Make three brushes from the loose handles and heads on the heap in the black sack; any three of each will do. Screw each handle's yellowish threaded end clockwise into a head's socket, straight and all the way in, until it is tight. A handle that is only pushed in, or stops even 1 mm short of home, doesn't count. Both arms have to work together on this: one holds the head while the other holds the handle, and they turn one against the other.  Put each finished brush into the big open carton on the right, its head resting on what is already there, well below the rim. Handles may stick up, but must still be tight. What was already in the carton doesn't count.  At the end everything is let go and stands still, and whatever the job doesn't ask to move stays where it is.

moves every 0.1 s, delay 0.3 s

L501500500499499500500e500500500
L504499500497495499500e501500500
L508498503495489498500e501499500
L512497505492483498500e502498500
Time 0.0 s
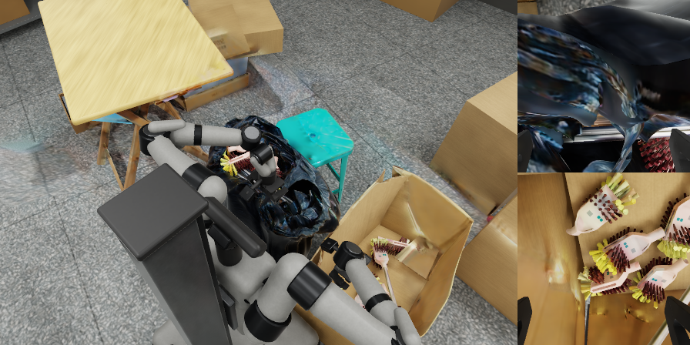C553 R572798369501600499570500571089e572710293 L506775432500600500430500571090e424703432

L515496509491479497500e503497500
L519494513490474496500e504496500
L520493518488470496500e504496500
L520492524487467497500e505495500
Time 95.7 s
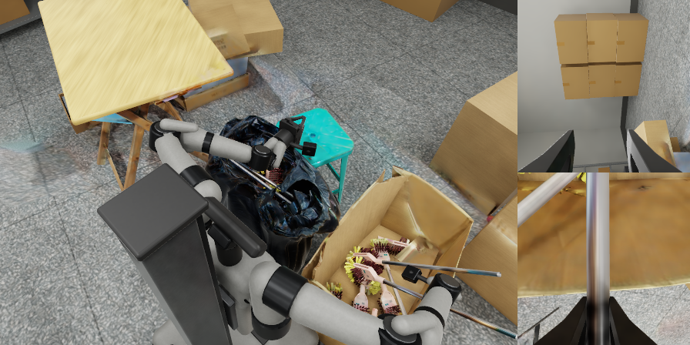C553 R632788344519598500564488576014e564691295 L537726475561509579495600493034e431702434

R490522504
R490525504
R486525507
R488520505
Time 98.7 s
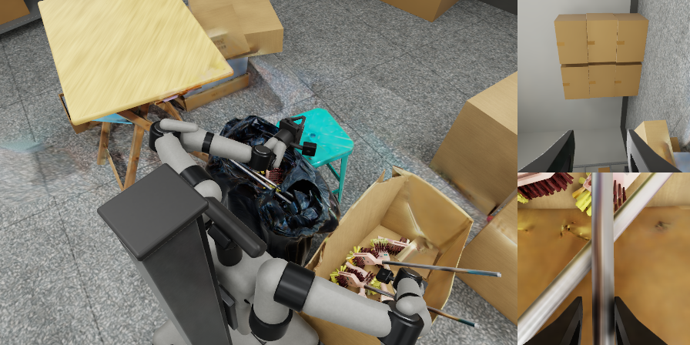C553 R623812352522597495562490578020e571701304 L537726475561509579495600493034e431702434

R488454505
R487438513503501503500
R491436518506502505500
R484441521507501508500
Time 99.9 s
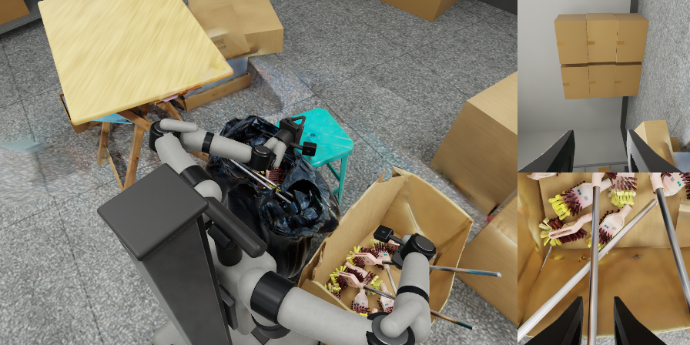C553 R604765367499600508564495576020e558682292 L537726475561509579495600493034e431702434

R480444522507500508500
R482443522506500508500
R480443522506500509500
R488465514504500505500
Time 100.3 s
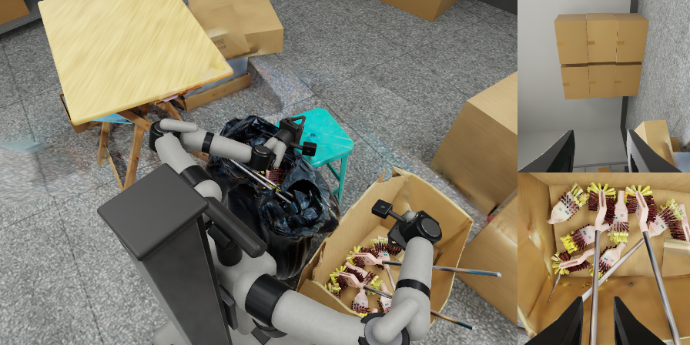C553 R595744376485597517565496576020e555679291 L537726475561509579495600493034e431702434

R496487505
hold
hold
hold
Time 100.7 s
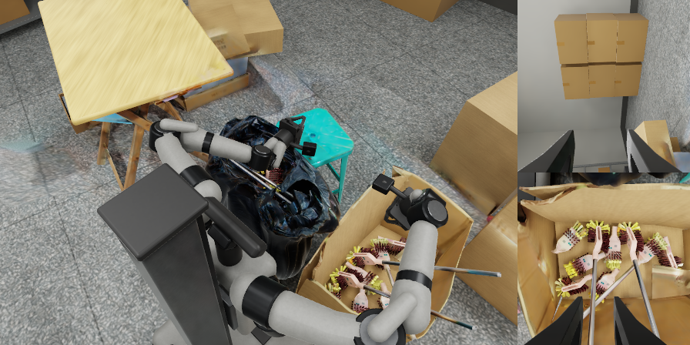C553 R589727382477594525565496576020e553676292 L537726475561509579495600493034e431702434

L500502500e500500500
L500507500497500501500e500499500
L499514500493500502500e500498499
L498522500490500502500e499497498
L496530501487500503500e499497498
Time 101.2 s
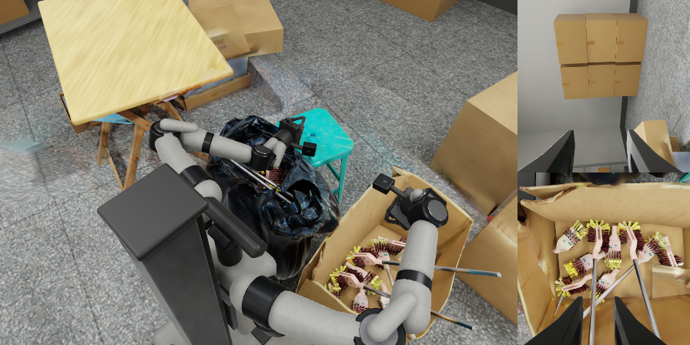C553 R589727382477594524565496576020e553676292 L537727475561509579495600492034e431702434

L493535501484499504500e499496497
L492536500483498503500e499495497
L491539498481498502500e499495497
L489542495478497502500e498495497
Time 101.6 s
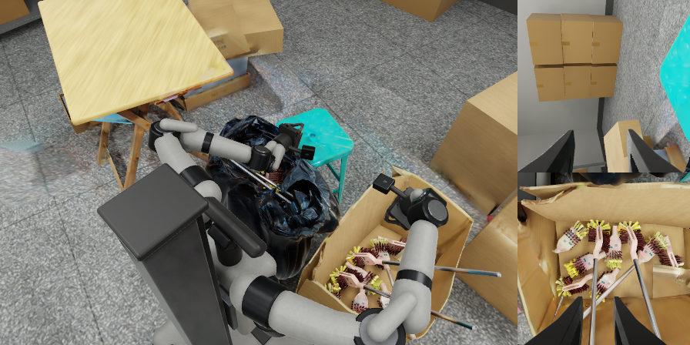C553 R589727382477594524565496576020e553676292 L536737475560523576491597478034e431701433

L488539493477496501500e498494496
L486538493476494500500e498494496
L484537491475493498500e498494496
L484534490475491497500e497494495
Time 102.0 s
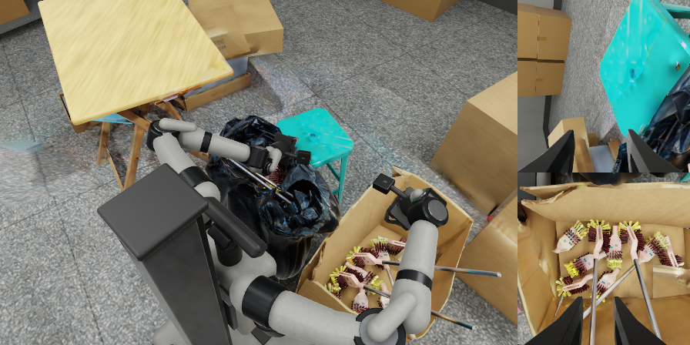C553 R589727382477594524565496576020e553676292 L532753473557546568489586450034e430700432

L483530491475489496500e498493495
L485525492475487494500e498494495
L487520493476486493500e497494495
L487517496478484492500e497494495
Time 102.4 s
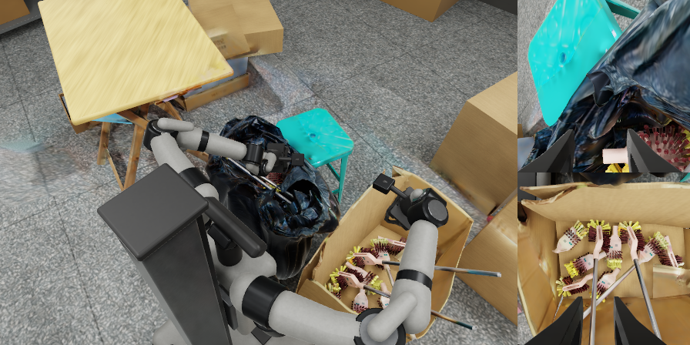C553 R589727382477594524565496576020e553676292 L525769468552567553498563422034e429698430

L487514499479483491500e497494494
L488509503481481490500e497494494
L489504508483480489500e497494494
L489502511485480489500e497494494
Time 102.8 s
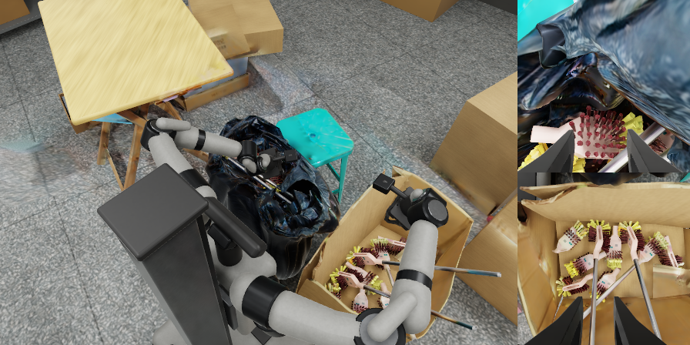C553 R589727382477594524565496576020e553676292 L519779464550579537523528407034e428695428

L488501514487479490500e497495495
L488499517489479490500e497495495
L487498519491480491500e497496495
L486498521493481492500e497496495
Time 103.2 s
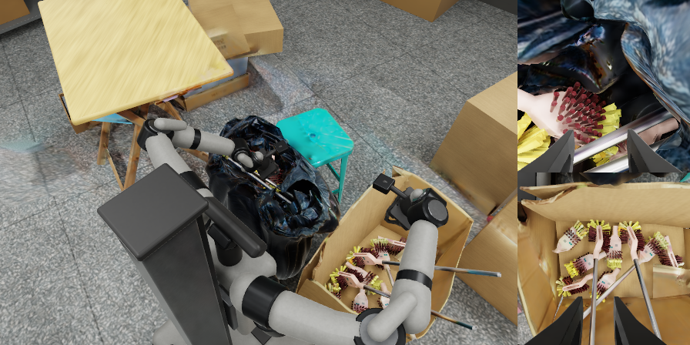C553 R589727382477594524565496576020e553676292 L515782466551580532548505412034e427693426

L487496520494482492500e498496496
L487497519495484493500e498497496
L490496518497487493500e498497497
L491496516498489495500e498498497
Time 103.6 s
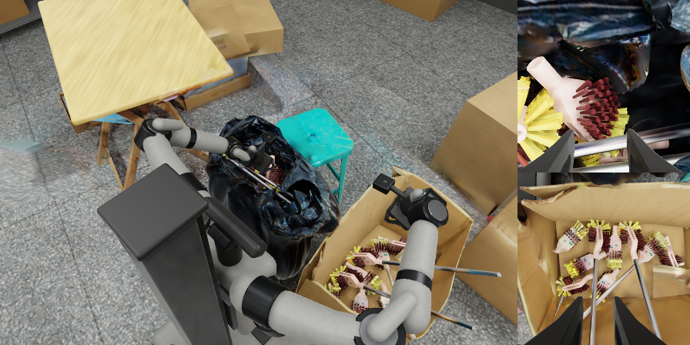C553 R589727382477594524565496576020e553676292 L510782472551578536569487429034e426692425

L492497511498492496500e499498498
L495497508499494497500e499499498
L497498506500497499500e500499499
L499498504
